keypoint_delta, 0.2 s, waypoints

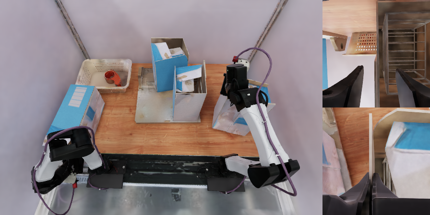R 298 643 483, 23 57 79, 96 -2 -27, 3. L -434 856 255, 7 72 69, -99 -2 11, 39. Camera 952, -2 86 51, 100 2 0

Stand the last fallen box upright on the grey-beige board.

R504499505507493503499493505 L500500500504500500495499501
